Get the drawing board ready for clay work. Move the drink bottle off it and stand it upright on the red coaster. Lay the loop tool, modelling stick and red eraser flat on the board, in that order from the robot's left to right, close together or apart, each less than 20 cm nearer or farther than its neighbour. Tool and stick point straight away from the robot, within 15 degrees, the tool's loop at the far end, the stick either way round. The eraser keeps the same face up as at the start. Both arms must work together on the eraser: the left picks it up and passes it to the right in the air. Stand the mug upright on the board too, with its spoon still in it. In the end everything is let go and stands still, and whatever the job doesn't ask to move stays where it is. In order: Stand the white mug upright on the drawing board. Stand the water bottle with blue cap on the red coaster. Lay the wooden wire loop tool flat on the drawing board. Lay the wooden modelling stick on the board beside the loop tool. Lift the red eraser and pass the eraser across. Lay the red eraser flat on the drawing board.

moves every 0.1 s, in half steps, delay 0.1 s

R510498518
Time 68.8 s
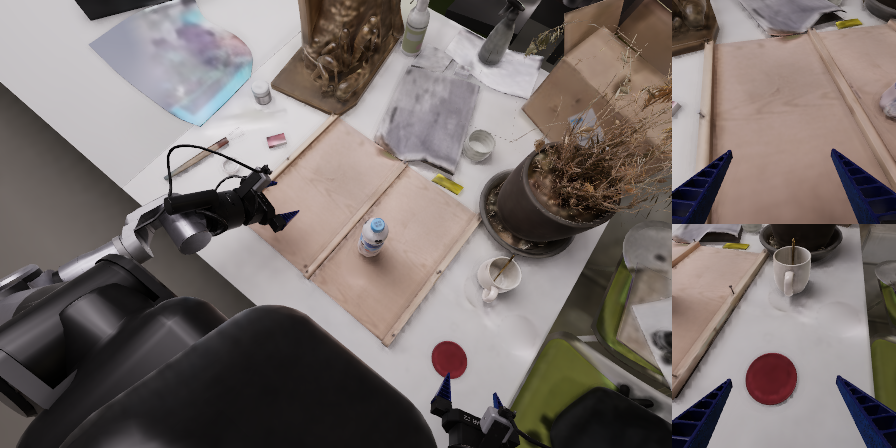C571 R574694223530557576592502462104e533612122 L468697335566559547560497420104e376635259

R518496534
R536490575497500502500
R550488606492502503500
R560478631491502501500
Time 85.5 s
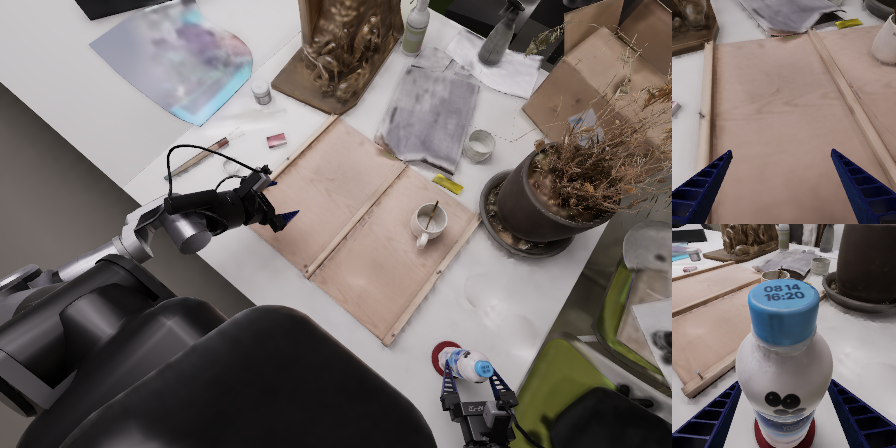C571 R572692235496537593600499504097e558609132 L468697335566559547560497420104e376635259

R502502499498500501507
hold
hold
hold
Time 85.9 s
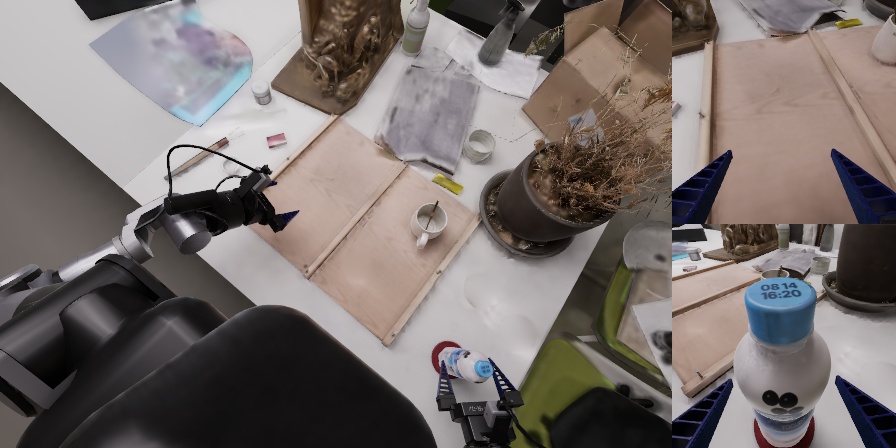C571 R572692235496538593600500504102e558609132 L468697335566559547560497420104e376634260

hold
R499496488 L484500508498500504500
R501492477 L468502517496498508500
R502482450 L428504539491496518492
R504472432 L400506551485496525492
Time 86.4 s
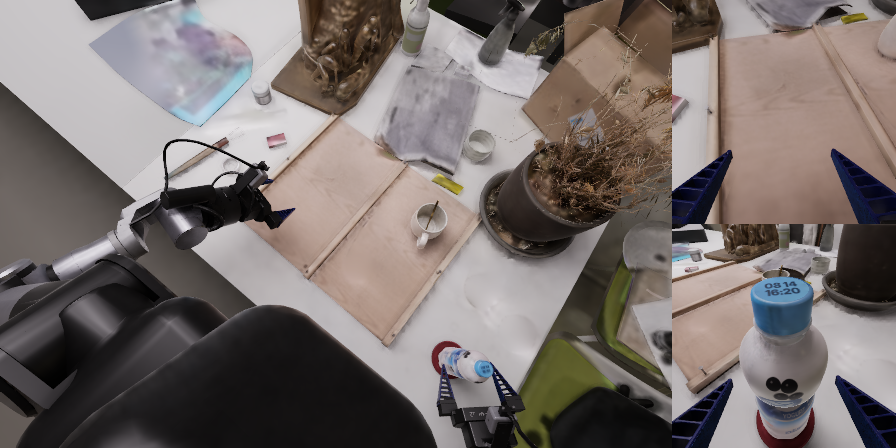C571 R572690230496537593600500504102e557605131 L461697338562565545561497420101e374629265

R504472420 L382504565487496531471
R503470418 L380508565487496531475
R505474422 L379506568487496531463
R505476426 L376508567486496533475
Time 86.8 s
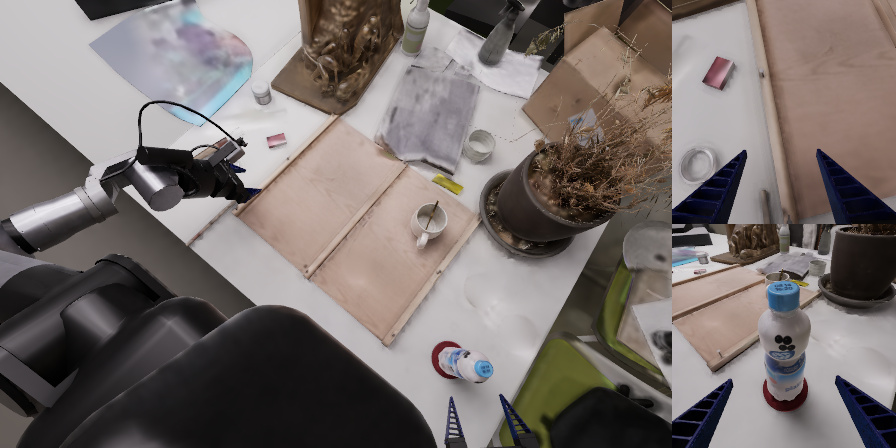C571 R572683214496537593600500504102e555595128 L437699351545581538563501422062e370614278

R507484449 L377506569488496532476
R504492471 L379506568487496531488
R502496489 L378510566487496531493
R503500493 L380510569488498532500
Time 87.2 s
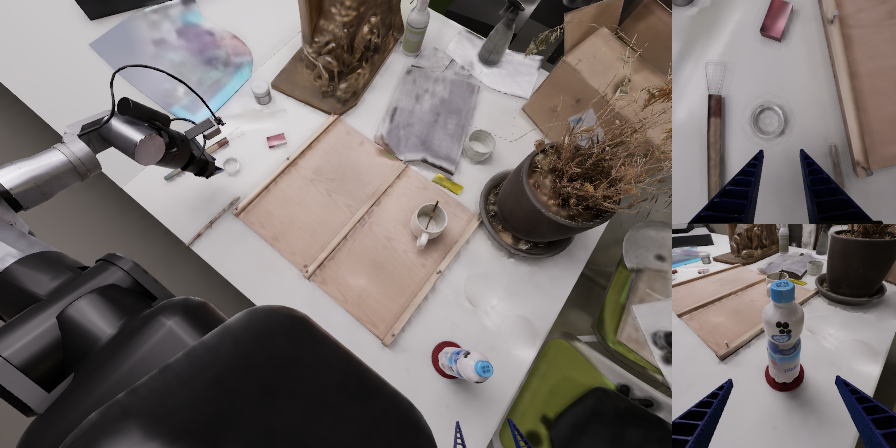C571 R573681207496537593600500504102e554590127 L412700364525592530562508422039e374607290

L398512560489498527500
L416510555491496523500
L448514533495496513500
L477514520499498506500
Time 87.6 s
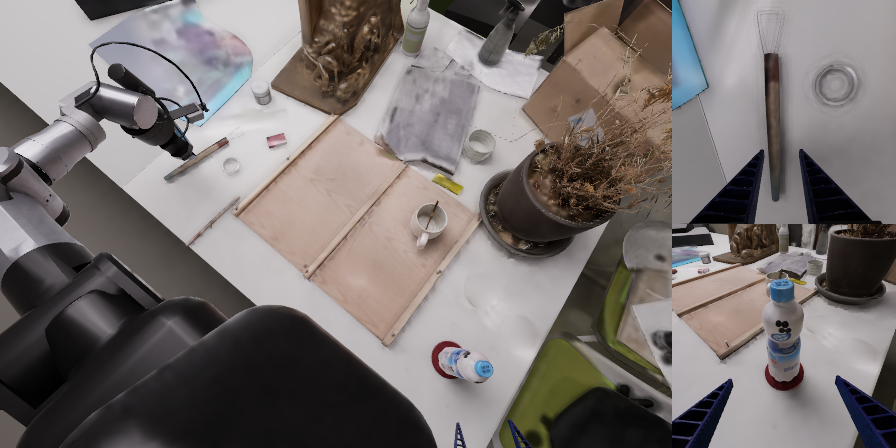C571 R573681207496538593600500504102e554590127 L394703375509597524562514422038e381609298

L492512506
L498504501
hold
hold
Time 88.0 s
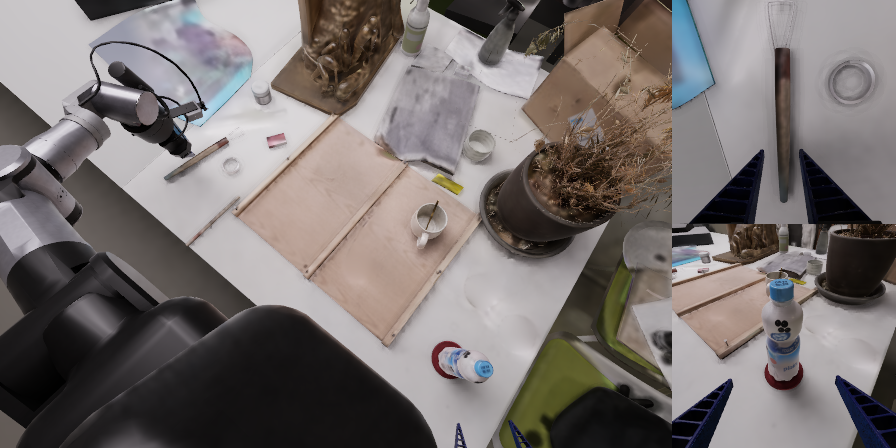C571 R573681207496538593600500504102e554589127 L394704375508597524562514423038e383612300

L501512502
L502522503
L503542508
L503556512
L504554509
